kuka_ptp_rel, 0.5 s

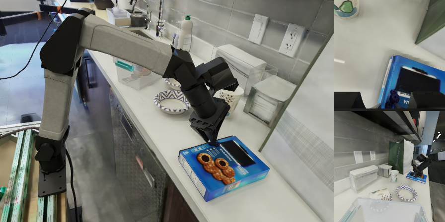R joints -19 106 89 -38 -9 -39, 433 -149 53, 58 -3 -81, 31 -91 26, 22. Camera 111 -522 463, 35 75 -56, 92 -37 9

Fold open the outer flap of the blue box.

PTP_REL {A1 0.71, A2 0.21, A3 0.41, A4 -0.08, A5 0.15, A6 0.51}
GRIP(46.9)
